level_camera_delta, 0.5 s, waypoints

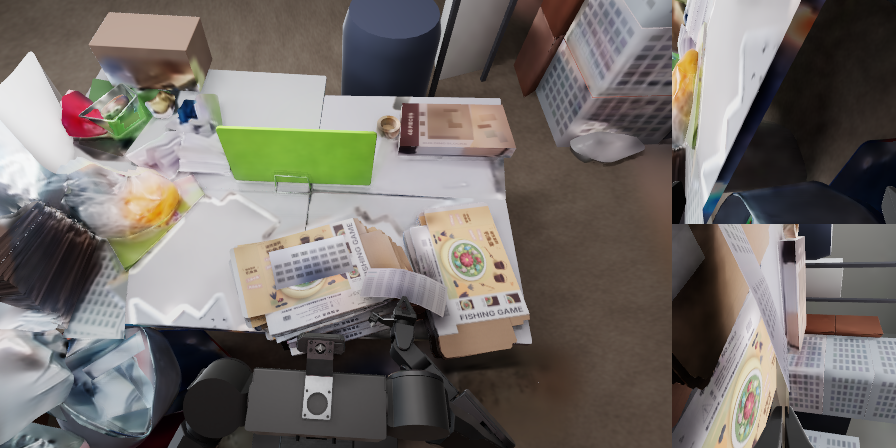R 229 1225 447, 17 21 96, 8 -98 20, 1. L -385 1358 224, -13 41 90, 40 85 -33, 98. Camera 1410, 1 86 51, 100 -1 0

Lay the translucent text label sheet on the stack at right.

R678531585488553501499 L500500498499500500501
